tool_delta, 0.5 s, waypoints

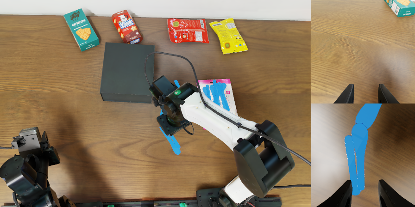R 118 857 229, 3 100 -3, 85 -1 53, 28. L -287 783 173, -20 46 86, 97 -1 23, 25. Camera 924, 6 94 34, 100 -7 0

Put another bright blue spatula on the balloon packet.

R494496508500502500500 L500500500500500500501
